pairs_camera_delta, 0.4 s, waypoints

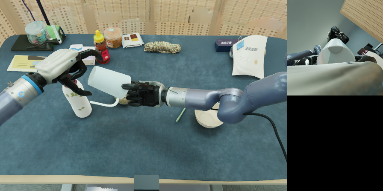R -68 -30 623, -83 -34 -45, -43 -15 89, 71, tips -16 83 132, -24 142 143, -35 75 101, -46 77 80, -64 76 77. L -142 -55 588, 83 32 46, 28 -95 15, 94, tips 5 69 143, 14 153 145, 28 73 100, 37 82 77, 52 86 66. Camera 715, -1 -57 -82

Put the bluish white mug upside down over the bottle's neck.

R: position x=+0 y=+0 z=+0 rotation rx=-0.1 ry=+0.1 rz=+0.1 grip=-22 thumb thumb_x=+0 thumb_y=+0 thumb_z=+0 index index_x=+0 index_y=+0 index_z=+0 | L: position x=+4 y=+2 z=+1 rotation rx=-0.3 ry=-0.2 rz=-0.5 grip=-56 thumb thumb_x=-1 thumb_y=+15 thumb_z=-11 index index_x=+4 index_y=-18 index_z=+2
